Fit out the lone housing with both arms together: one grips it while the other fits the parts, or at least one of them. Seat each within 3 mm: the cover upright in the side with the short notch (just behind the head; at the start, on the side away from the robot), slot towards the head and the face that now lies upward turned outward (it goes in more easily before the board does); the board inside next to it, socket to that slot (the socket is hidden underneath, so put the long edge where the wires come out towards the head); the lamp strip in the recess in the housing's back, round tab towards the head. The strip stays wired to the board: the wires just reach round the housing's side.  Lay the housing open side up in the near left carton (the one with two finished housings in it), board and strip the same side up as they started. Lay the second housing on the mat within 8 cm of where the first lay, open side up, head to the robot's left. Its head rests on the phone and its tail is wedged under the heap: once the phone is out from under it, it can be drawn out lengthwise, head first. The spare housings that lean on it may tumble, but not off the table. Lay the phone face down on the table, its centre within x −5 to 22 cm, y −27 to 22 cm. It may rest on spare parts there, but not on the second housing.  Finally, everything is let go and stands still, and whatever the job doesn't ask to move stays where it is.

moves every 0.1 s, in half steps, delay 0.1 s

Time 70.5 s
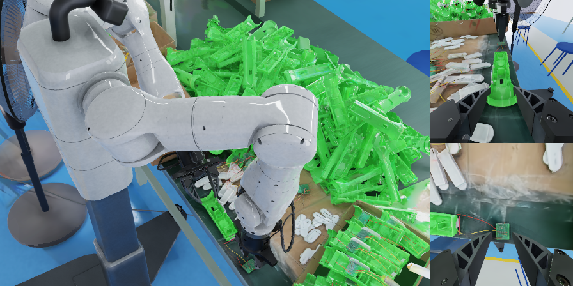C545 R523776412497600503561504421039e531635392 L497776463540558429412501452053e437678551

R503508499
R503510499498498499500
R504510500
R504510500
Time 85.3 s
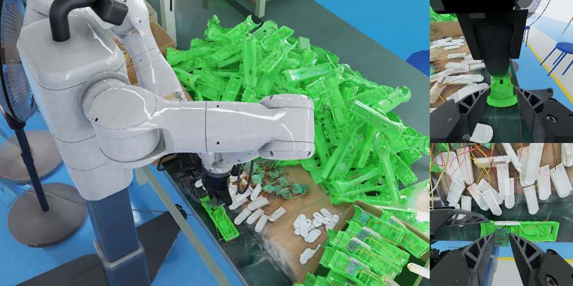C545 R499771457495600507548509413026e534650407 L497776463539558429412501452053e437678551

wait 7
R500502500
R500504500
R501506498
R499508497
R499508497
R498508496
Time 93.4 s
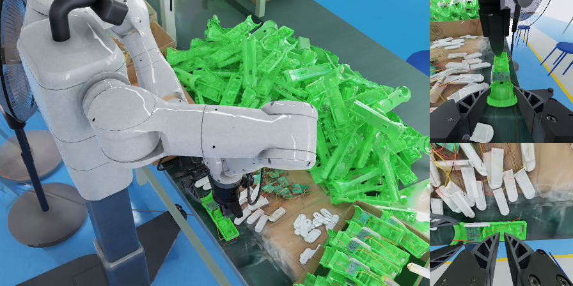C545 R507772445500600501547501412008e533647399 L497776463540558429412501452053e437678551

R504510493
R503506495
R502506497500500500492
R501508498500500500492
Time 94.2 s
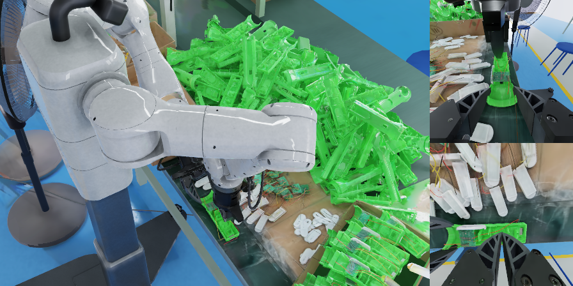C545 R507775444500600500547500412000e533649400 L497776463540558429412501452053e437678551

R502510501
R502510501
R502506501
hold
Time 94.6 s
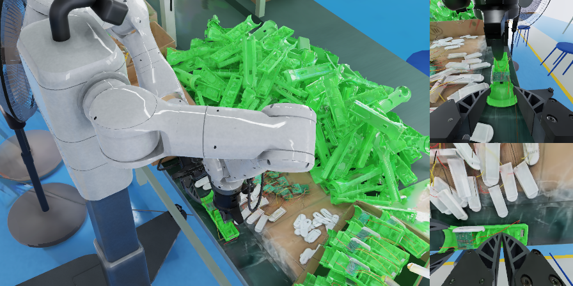C545 R507777443500600500547500412000e533650401 L497776463540558429412501452053e437678551

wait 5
R500502500
R500504500
R500504500
R500504500
R500504500
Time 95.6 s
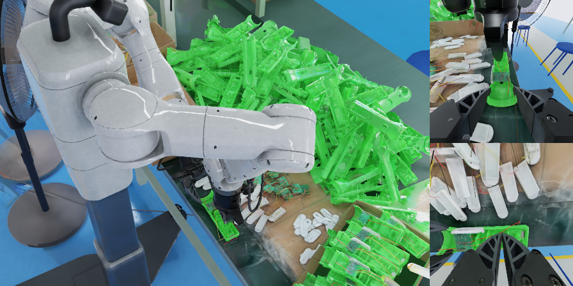C545 R507777444500600500547500412000e533651401 L497776463540558429412501452053e437678551

R500504500
R500504500
R500504500
R500504500
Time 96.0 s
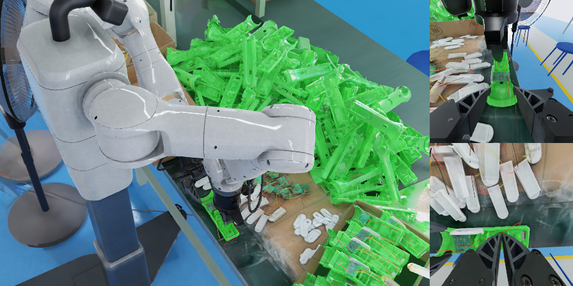C545 R507778444500600500547500412000e533652401 L497776463540558429412501452053e437678551

R500504500
R500506500
R501506498
R501506498
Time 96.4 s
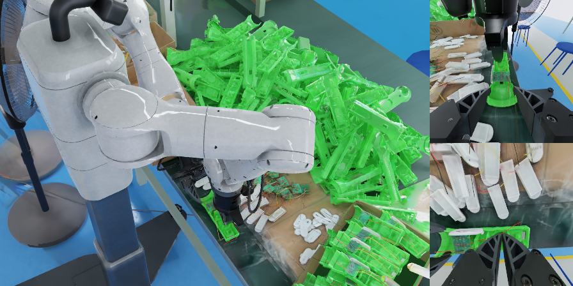C545 R507779444500600500547500412000e533652402 L497776463539559429412501452053e437678551

R500500500
hold
R500498500
R501496498
R501496498
R501496498
R499478497
R499458497
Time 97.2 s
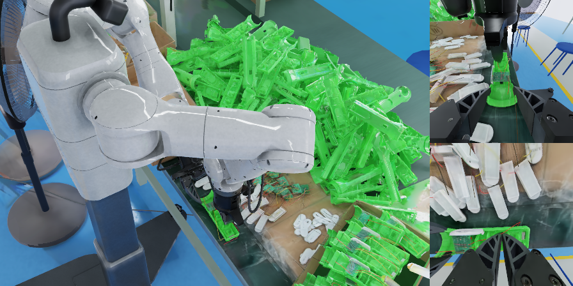C545 R507778444500600500547500412000e533651400 L497776463540558429412501452053e437678551

R513436475500500500522
R528422451500500500522
R538418439500502500539
R537418441500502500525
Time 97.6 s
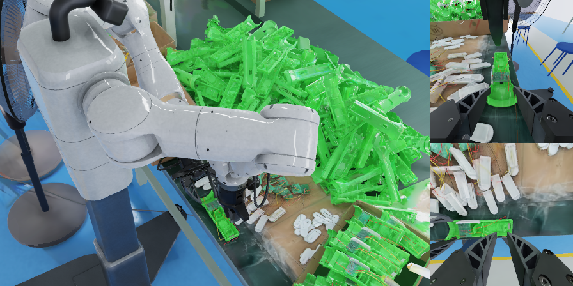C545 R511765437500600500548500412025e530641389 L497776463540558429412501452053e437678551

R536418442500502500536
R535418444503502499524
R537418445503504499536
R533420447502504501524e412498396
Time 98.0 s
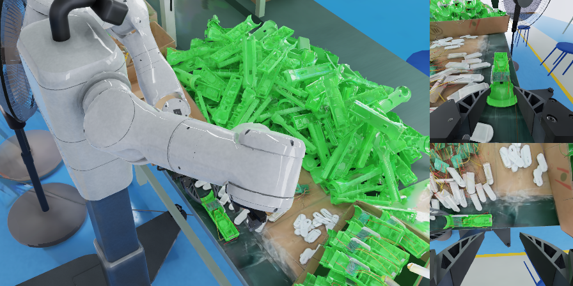C545 R519748425500600499549499413071e519634366 L497776463540558429412501452053e437678551

R519452474504502500514e449492449
R505484492
R496498500
hold
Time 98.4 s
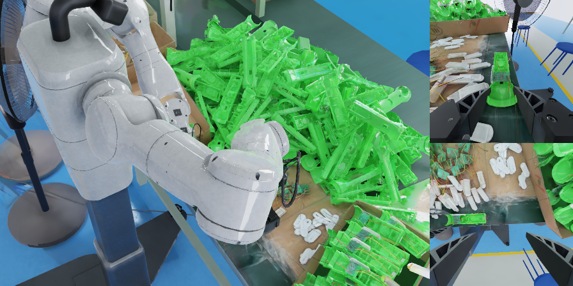C545 R523740420500600500548500412089e510633355 L497776463540558429412501452053e437677551

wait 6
L500470504
L497442508
L501410522
L500396533
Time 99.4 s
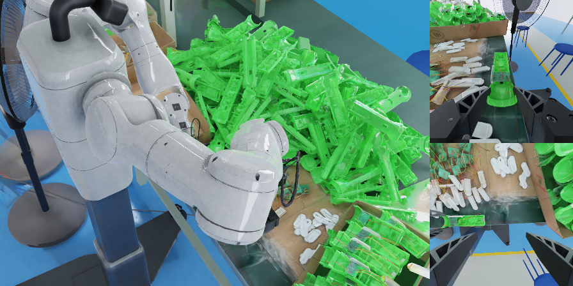C545 R522740420500600501548501412089e509633355 L496769463538559429412500452053e435673554

L504388543
L506386544
L508428529
L509472512
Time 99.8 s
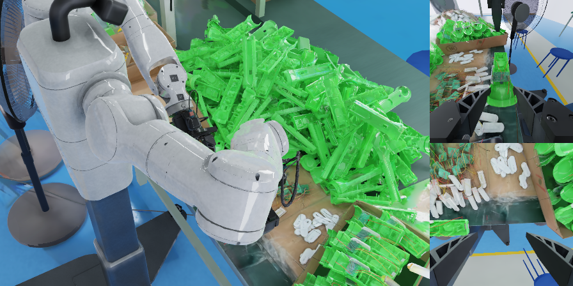C545 R522740420500600501548501412089e509633355 L495749470539559429412500452053e427660561

hold
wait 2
L501500517e493494503
L505504557504498500490e481482507
L509510614512494503490e461468513
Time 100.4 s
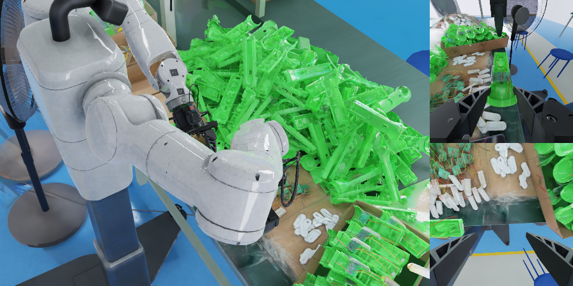C545 R522740420500600501548501412089e509633355 L495747472539559429412500452053e424657562

L509506668516490501490e440456517
L499496709518486502490e422448515
L481482738520484503490e407446510
L459464748516482501490e393452502
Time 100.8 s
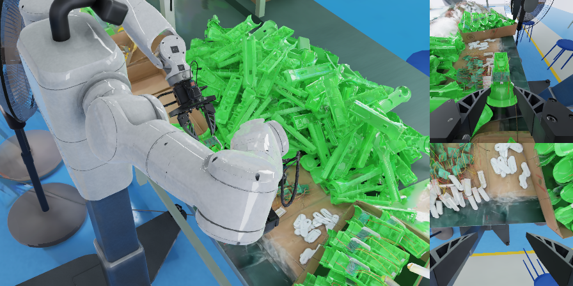C545 R522740420500600501548501412089e509633355 L494748505540566437414503448053e412649564

L434454742513480501490e385464492
L407450722508480503490e383480484
L389448690503480499490e385496476
L377458652500482500490e394512469
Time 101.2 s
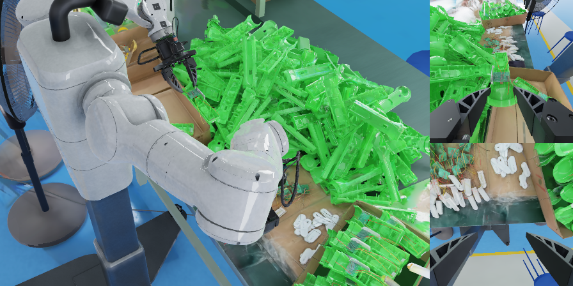C545 R522740420500600501548501412089e509633355 L477740549544571445420504440053e391644563

L378470613497484498490e408526466
L390482578493488496490e426534468
L407494548492492497490e442536471
L431500528492494497490e462530478
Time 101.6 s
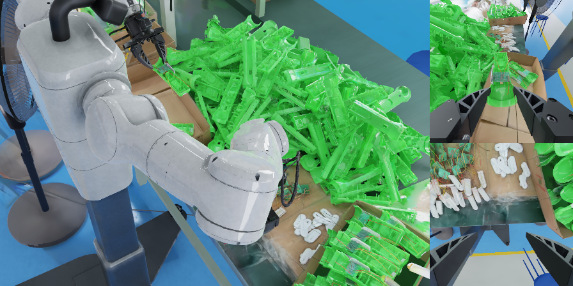C545 R522740420500600501548501412089e509633355 L454734569549569446425501434053e374648557

L455506512496496500490e476520485
L481504507e488512493
L503494507
L504496505
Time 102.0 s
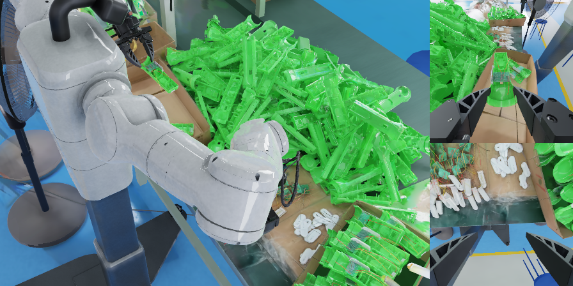C545 R522740420500600501548501412089e509633355 L446735571550567445426500433053e369651554

hold
hold
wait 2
L497512505
L495522508502500504490
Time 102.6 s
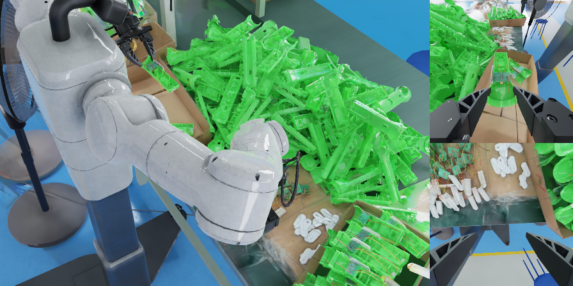C545 R522740420500600501548501412089e509633355 L446735571551567445426501432053e370651555

L490530508505500508490
L492530505504500505490
L490532505504500505490
L491532506503500507490
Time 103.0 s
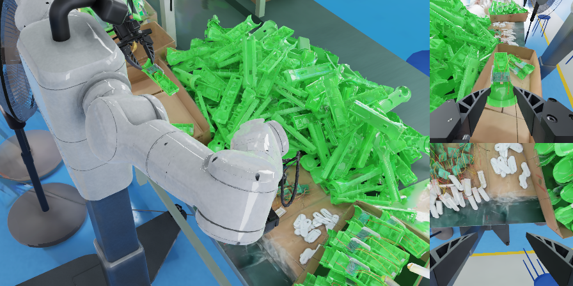C545 R522740420500600501548501412089e509633355 L445740573550569448427501432053e373648557

L491530506503500507490
L491528504503502507490
L491528504503502507490
L492530505504500505490
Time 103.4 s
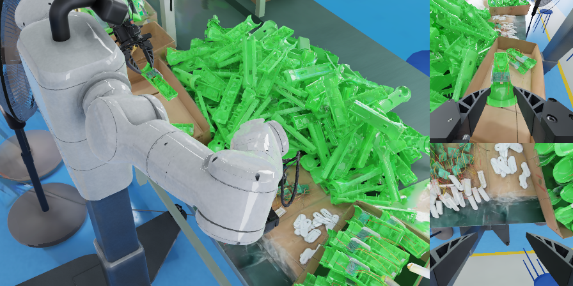C545 R522740420500600501548501412089e509633355 L444746575547572450427501432053e378646559

L492532505504500505490
L491532504503502507490
L492532505503502507490
L494530506
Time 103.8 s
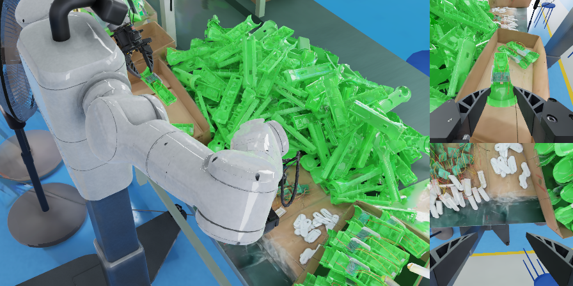C545 R522740420500600501548501412089e509633355 L443752576545575452427500432053e383645561

L494530506504500505490
L493528503504500505490
L497526501
L497528501501500503490
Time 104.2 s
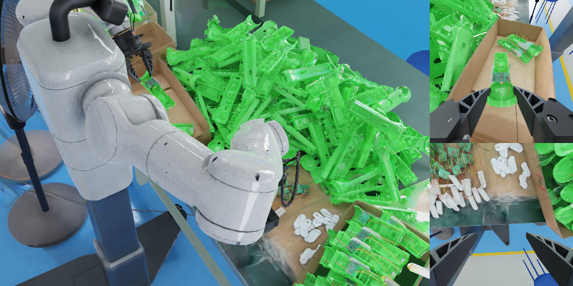C545 R522740420500600501548501412089e509633355 L442757577544577454427501432053e388646562

L497530501502502504490
L498528499
L500524500501500503490
L498522499
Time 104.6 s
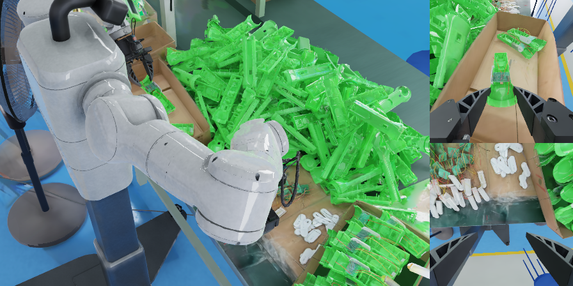C545 R522740420500600501548501412089e509633355 L442762578543578455427500432053e392648563

L500518500501500503490
L501516498
L502514497502502501490
L501514498
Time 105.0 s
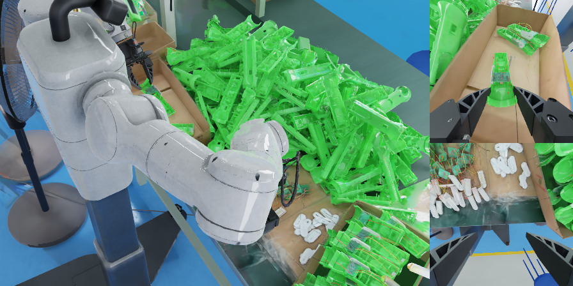C545 R522740420500600501548501412089e509633355 L441766578542579455427500432053e395650564

L502514497
L502514497e498510499
L502512497501500503490e496510500
L498510499
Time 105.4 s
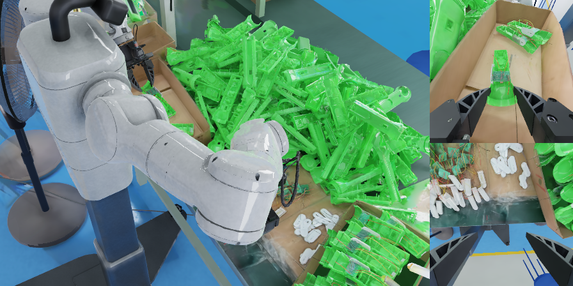C545 R522740420500600501548501412089e509633355 L442768578541580456426500432053e396651564

L498510499
L499510497
L499510497
L500508496
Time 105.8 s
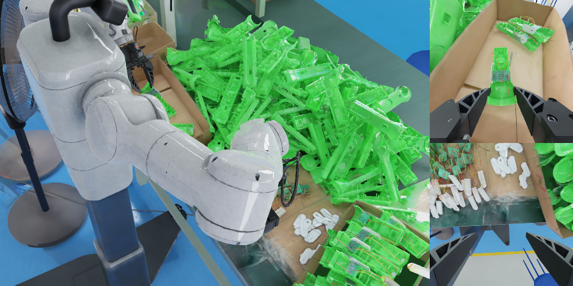C545 R522740420500600501548501412089e509633355 L441770578541580456427500432053e396652564

L502510497
L502510497
L502510497502502501490
L502508497
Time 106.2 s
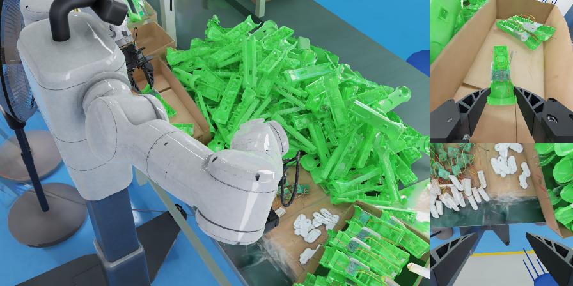C545 R522740420500600501548501412089e509633355 L441771578541580456427500432053e397653564

L502508497
L500508496
L500506496e494506499
L502504497e492504497
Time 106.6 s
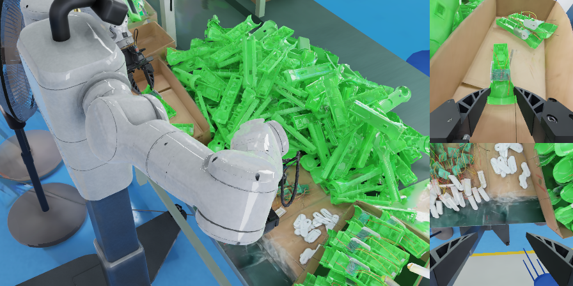C545 R522740420500600501548501412089e509633355 L441772578540581457426500432053e398654564

hold
hold
L498502499500498500514
L498500499500500500513
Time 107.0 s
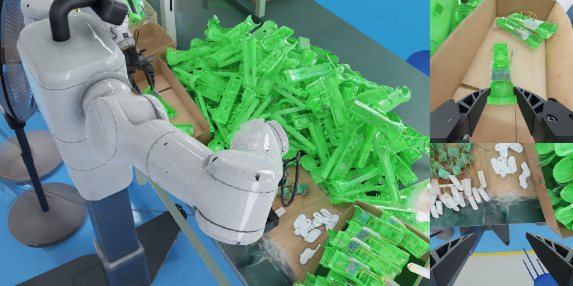C545 R522740420500600501548501412089e509633355 L442773578540581457427500432053e397655564

L498500499500500500511
hold
hold
hold
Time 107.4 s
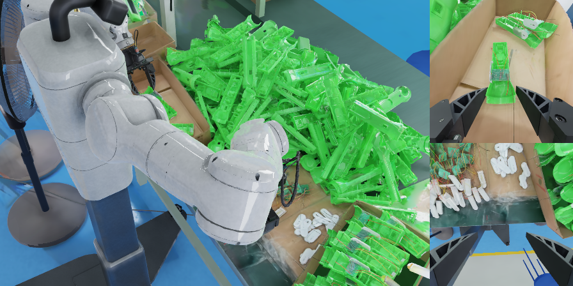C545 R522740420500600501548501412089e509633355 L441773578540581457427500432064e396654564

L501462498
L500424500
L513406494506508501507
L527410484514518504507
L541408472515522502511
